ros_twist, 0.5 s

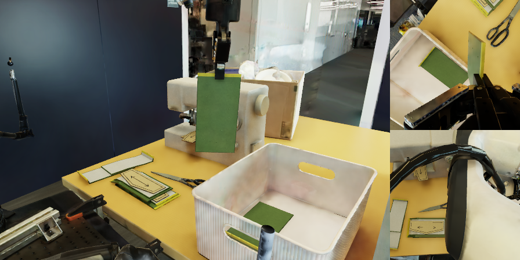R 572 -90 388, -1 3 -100, 66 75 2, 4. Camera 73 -566 493, 63 70 -33, 75 -66 0

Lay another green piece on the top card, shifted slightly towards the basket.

twist: {linear: {x: -0.033, y: 0.141, z: -0.032}, angular: {x: 0.00, y: 0.01, z: 0.30}}
gripper: {position: 0.000}
